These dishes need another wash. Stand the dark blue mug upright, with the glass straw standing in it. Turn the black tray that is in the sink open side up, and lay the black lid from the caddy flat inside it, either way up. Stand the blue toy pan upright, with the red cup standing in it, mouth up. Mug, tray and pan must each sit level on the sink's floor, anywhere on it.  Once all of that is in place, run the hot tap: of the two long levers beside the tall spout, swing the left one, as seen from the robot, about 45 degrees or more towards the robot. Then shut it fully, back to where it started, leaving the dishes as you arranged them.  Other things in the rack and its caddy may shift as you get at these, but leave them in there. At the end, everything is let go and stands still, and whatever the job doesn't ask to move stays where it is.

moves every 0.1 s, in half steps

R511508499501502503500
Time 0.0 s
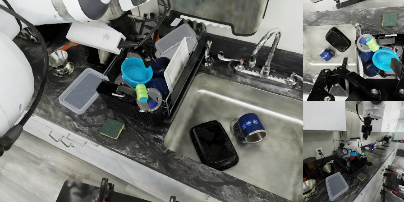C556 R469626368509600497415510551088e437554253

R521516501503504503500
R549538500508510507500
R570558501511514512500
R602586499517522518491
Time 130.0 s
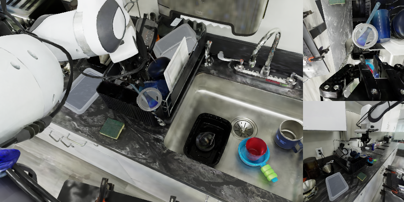C556 R468651373518598494553495585024e440554262

R394552618472528476500
R417570607477524486500
R436576594482518492500
R458562574488512498500
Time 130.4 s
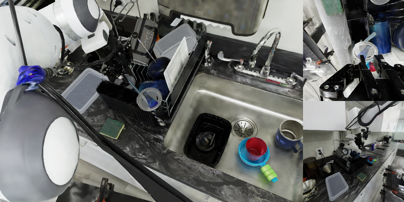C556 R456659383527595482561498579024e441556280

R470548555493506502500
R479526542
R483510532
R484502528
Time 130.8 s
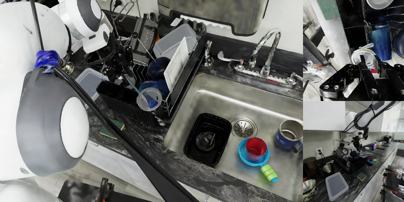C556 R455664386527594479563499578024e442558287

R483500526
R483502524
R485504520
R488506515
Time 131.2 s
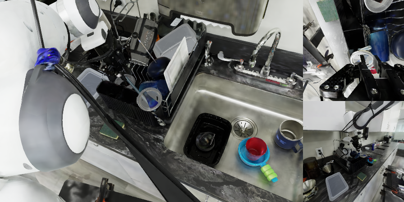C556 R453663388527594480563499578024e442559288

R495506509
R499504504
hold
R499498497
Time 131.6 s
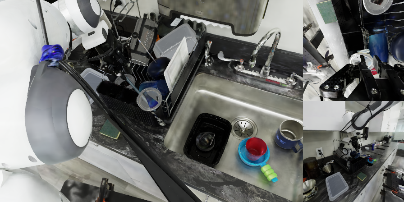C556 R453664390526594479563500578024e442560291

R498498495
R498498495
R499498496
R499498496
R501498496
R501498496
R501498496
R501498496
R501498496
R501498496
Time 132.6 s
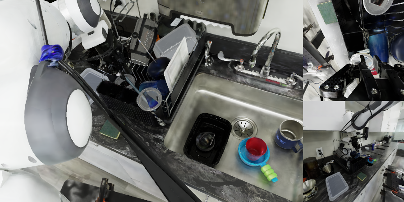C556 R453664390525594479563500577024e442560291

R499500496
R499500496
R499502496
hold
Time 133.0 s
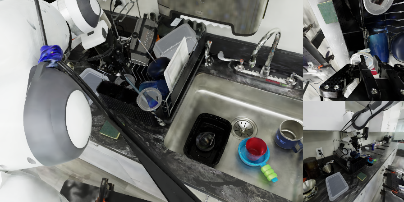C556 R453664389526594479563500577024e442560290

hold
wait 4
R504514499
R510526497500498500500
R517552493501496498500
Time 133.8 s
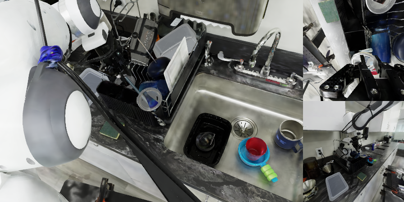C556 R453665388525594478563501578024e442560290

R523572493
R525576494
R527572496
R520558503
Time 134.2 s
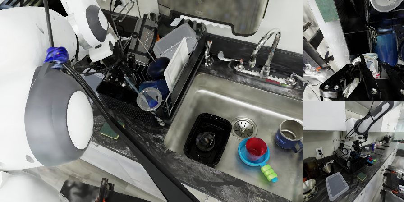C556 R455674385525594478562502578024e442560290

R516544508
R514528513
R512516515
R511512517
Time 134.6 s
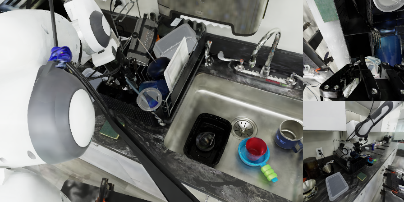C556 R455677384525594478562502579024e443560291

R511510517
R511510517503498497476
R512512515503498497476
R511512512503498499480
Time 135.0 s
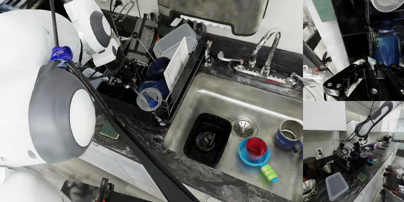C556 R456678385526594479561501579010e443560292

R508510509501500498490
R504508506500500500492
R504508506500500500492
R499502508501500498492
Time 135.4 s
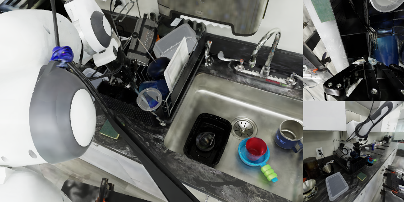C556 R457678385526594479561500579008e443560292

R494494511503498499492
R479476518503496497492
R466458524505492498492
R449434531510488497492
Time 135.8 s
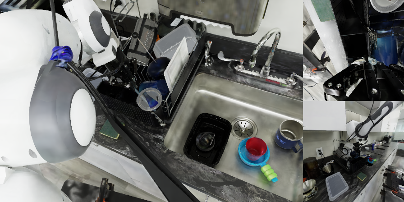C556 R456678386527594480560500580008e443560292

R431412535512484496492
R419396527514482496492
R413384519515478494492
R415374507515478493492
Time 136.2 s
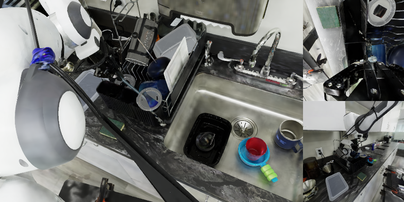C556 R445667391530595490552493585008e440558287

R421366496513478492492
R445354487509484492492
R465344484506488494492
R487362483501492496492
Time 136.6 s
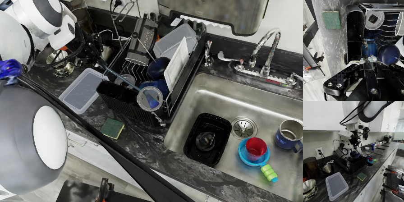C556 R436649392534594499545485588008e437556279

R496388482
R496430480
R491462482495498502492
R489480483495498502492
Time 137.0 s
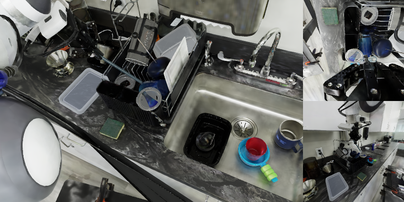C556 R437639391535594500543483589008e437555275

R489484483494498504492
R489484483494498504492
R489484483494500504492
R490484486
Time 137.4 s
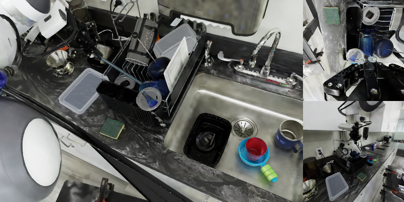C556 R437639391535594499543485589008e437555275

R491486489
R496490494
R499496497
hold
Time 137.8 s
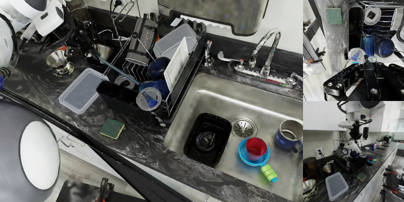C556 R436637389533594498543486589008e437555274

hold
R502504501
hold
R499504502
R499504502
R499504502
R499504502
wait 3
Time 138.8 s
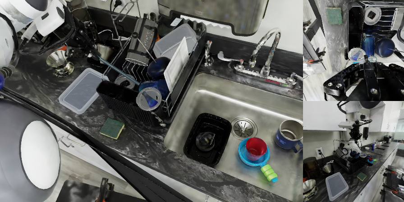C556 R436637389533594498543487589008e437555274

hold
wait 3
R510496497500498500492
R522494493
R551488481497496503492
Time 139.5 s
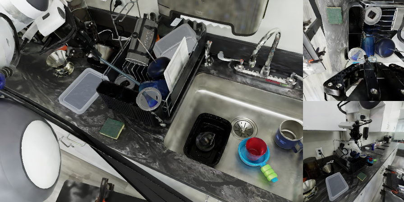C556 R437637389533594497543487589008e437555274

R576480471496494505492
R613476454494494506492
R639476440493492508492
R657486431492490510492
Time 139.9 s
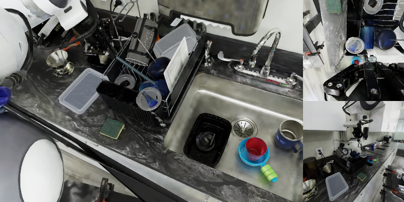C556 R450635387531595495541491591008e439554271

R664496427494488513492
R667514433497488514492
R664530440499486515492
R664542446502486513492
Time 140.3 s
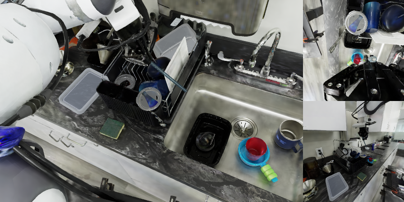C556 R476635378525596492537498593008e441554265

R663548450502486513492
R662550454502486513492
R660552458502486513492
R660560464502482513492
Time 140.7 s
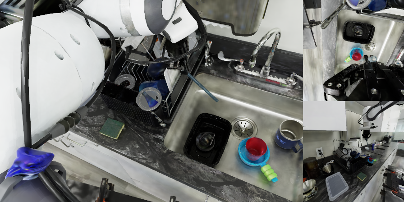C556 R502642370519598493531501595008e445554265

R661568469501480511492
R657580474501476511492
R655586479501474509492
R654594487503470510492
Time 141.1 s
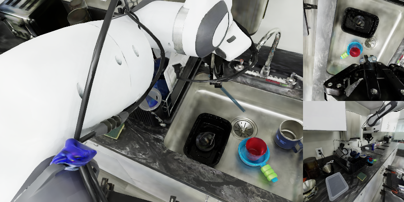C556 R528654363512599495519502598008e452555272

R655600492504468508492
R657606493502466507492
R657610493502464507492
R654612496502466507492
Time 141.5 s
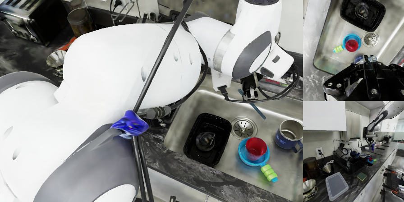C556 R546667360508600498505502600008e461559282

R651612497502468505492
R640606499503474503492
R628602502501478503492
R605588509502484501492
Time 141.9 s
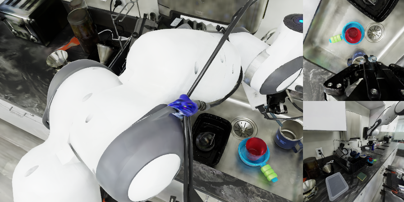C556 R566683356505600499491501600008e473569293

R585574512502490501492
R562554515503494499492
R545538516
R529520514
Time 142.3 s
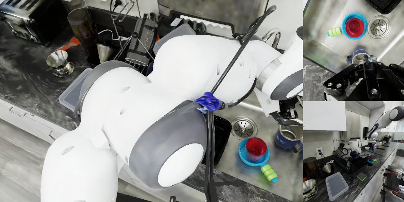C556 R575693356505600498487502599008e481577299

R520508511
R514502509
R511500506
R509502505
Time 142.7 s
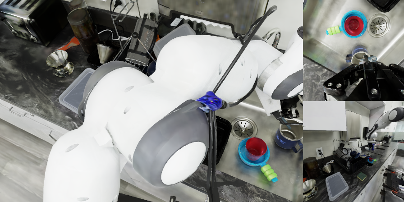C556 R577694357506600499487502599008e482578300

R507504504
R508504503
R506504502
hold
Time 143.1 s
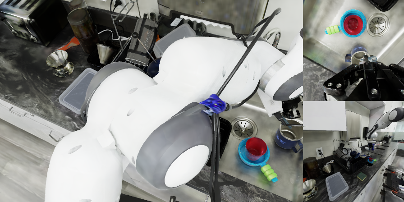C556 R578694358505600500487501599008e483578299

hold
hold
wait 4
R503506499499500502492
R506514500
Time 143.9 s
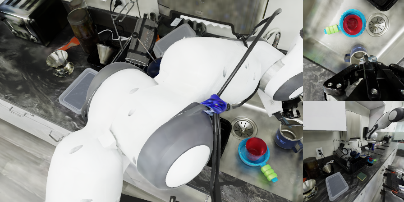C556 R578695358505600500487500599008e484579299

R518534502500500506492
R527552501499500508492
R535568502499500510492
R539576503496500511492
